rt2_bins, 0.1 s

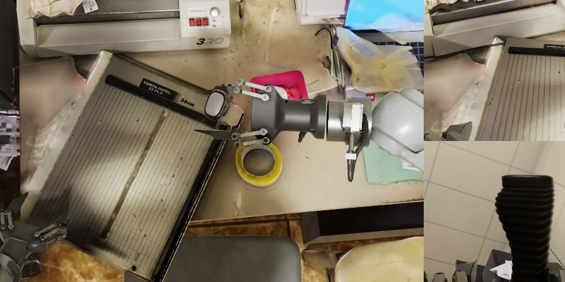R 384 12 463, 10 98 -15, 94 -4 34, 58. L 294 328 178, 79 -22 -58, -27 -96 0, 89. Camera 113 -1 1287, 26 0 -96, -1 -100 0

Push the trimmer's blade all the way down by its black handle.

0 113 135 122 133 118 129 114 128 128 128 128 128 128 0
